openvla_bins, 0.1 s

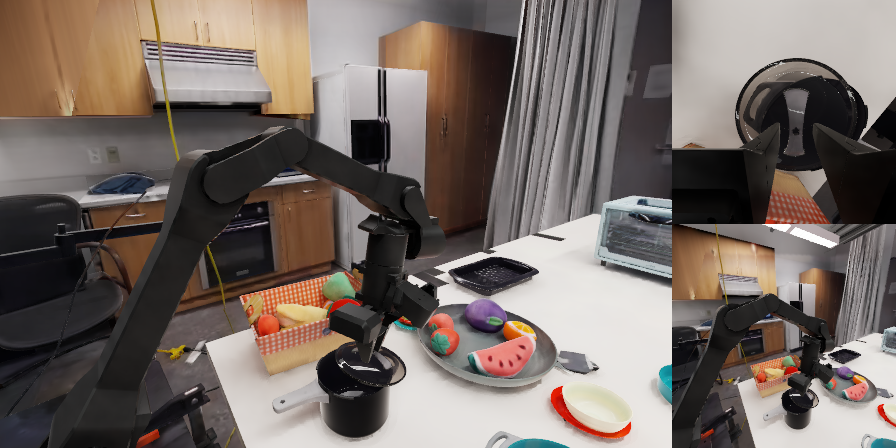R 54 196 512, -12 98 17, -53 8 -84, 29. Camera 429, -4 -96 -26

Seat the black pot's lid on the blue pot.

128 128 128 129 128 128 78
